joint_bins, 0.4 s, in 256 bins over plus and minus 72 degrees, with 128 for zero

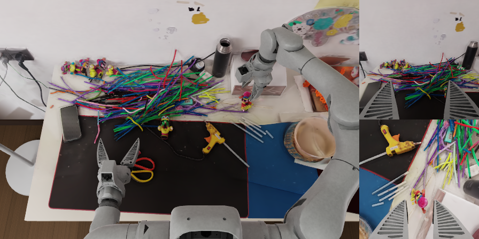R joints 44 -39 -111 -70 15 -5 74, 586 -227 132, -3 7 -100, 92 38 0, 59. L joints 127 -3 -9 -163 -6 18 -5, 345 265 218, 93 1 -36, 1 -100 -1, 119. Camera -15 40 1256, 39 1 -92, 0 -100 -1

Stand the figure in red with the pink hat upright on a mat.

127 129 127 130 128 129 127 129 128 128 128 128 128 128 128 253
